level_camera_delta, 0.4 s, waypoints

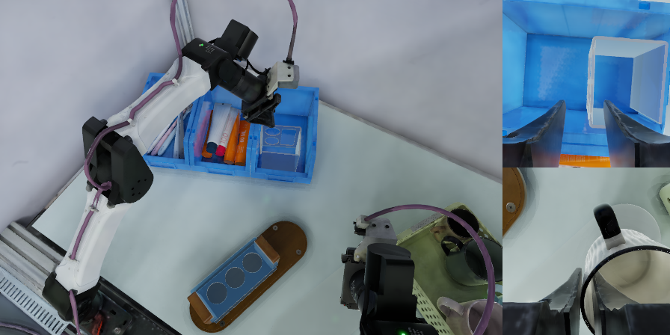R 185 665 89, 5 83 56, 100 1 -10, 8. L 41 635 460, 75 67 -5, -4 -2 -100, 36. Camera 770, -1 89 45, 100 2 0

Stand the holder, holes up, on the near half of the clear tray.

R500499498500499500492 L501495500501501498499
